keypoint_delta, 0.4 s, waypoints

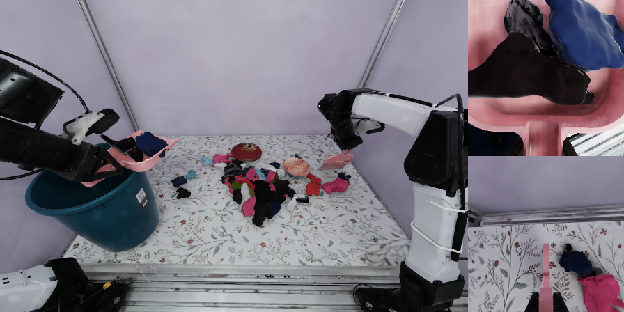R 436 398 529, 60 76 24, 5 26 -96, 7. L -272 261 273, 29 82 49, 90 -6 -42, 25. Camera 579, -1 64 77, 100 1 0

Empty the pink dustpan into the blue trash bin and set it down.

R497508473509511436508496449 L456502474452483552495483517
